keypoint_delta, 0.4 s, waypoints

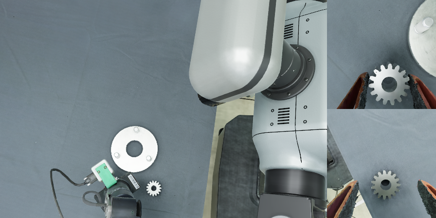R 154 926 544, -25 90 -34, -81 0 59, 63. L -133 940 83, -24 91 34, 82 0 58, 42. Camera 991, 0 95 31, 100 0 0

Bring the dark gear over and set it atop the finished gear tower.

R503501506507501499499501503 L500500500490500493511500507
